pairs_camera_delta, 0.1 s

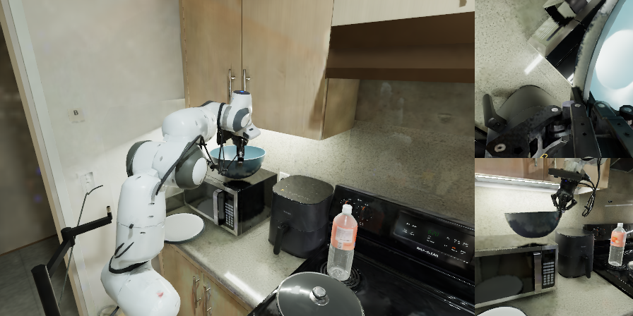R 13 25 1222, -1 83 56, -2 -56 82, 6. Camera 858, 0 -94 -33

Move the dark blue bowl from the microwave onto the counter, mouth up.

position x=+1 y=+0 z=-7 rotation rx=+0.0 ry=-0.5 rz=-0.3 grip=-5
